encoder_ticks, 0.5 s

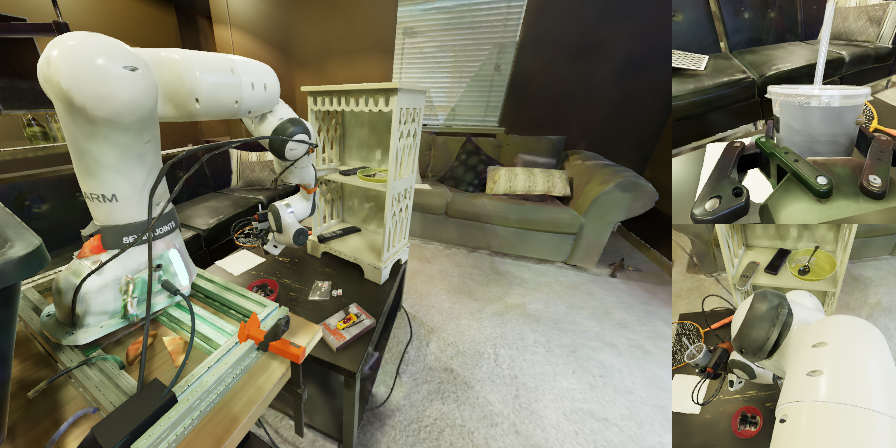R joints -13 88 29 -83 93 136 8, 589 323 158, 35 90 -27, 93 -37 -2, 79. Camera -204 -507 674, 79 45 -41, 49 -87 0
1895,3047,2373,1108,3104,3591,2140,79

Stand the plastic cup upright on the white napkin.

1953,3075,2383,1121,3173,3569,2074,78
